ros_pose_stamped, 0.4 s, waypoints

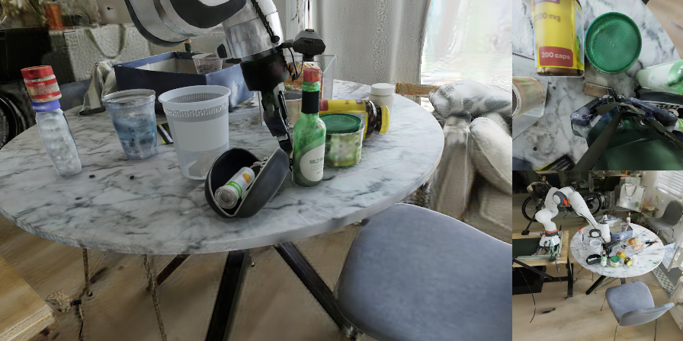R 560 -353 29, 13 -21 -97, -87 -49 -1, 0. Camera 98 -650 262, 69 56 -46, 60 -80 -6
pose: {position: {x: 0.5596, y: -0.3535, z: 0.0289}, orientation: {x: 0.857, y: -0.499, z: 0.111, w: 0.060}}
gripper: {position: 0.0000}

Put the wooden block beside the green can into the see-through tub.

pose: {position: {x: 0.5306, y: -0.3049, z: 0.0219}, orientation: {x: 0.912, y: -0.404, z: 0.070, w: 0.032}}
